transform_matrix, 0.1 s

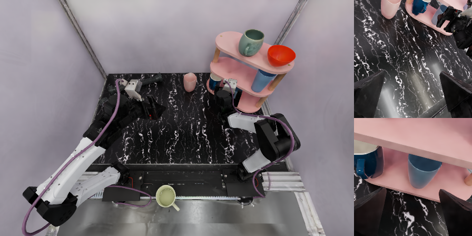R 421 -274 165, 87 -47 -15, -46 -88 12, 84. L 246 115 311, 76 -57 -29, -44 -80 41, 87. Camera -136 21 855, 51 0 -86, -2 -100 -2
right matrix: 0.192 -0.459 0.867 0.421 0.036 -0.880 -0.474 -0.274 0.981 0.122 -0.153 0.165; gripper: 0.084
left matrix: 0.468 -0.443 0.765 0.246 0.180 -0.799 -0.573 0.115 0.865 0.406 -0.294 0.311; gripper: 0.087

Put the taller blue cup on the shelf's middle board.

right matrix: 0.102 -0.549 0.829 0.422 -0.003 -0.834 -0.552 -0.276 0.995 0.054 -0.087 0.139; gripper: 0.085
left matrix: 0.468 -0.443 0.765 0.246 0.181 -0.799 -0.573 0.115 0.865 0.406 -0.294 0.312
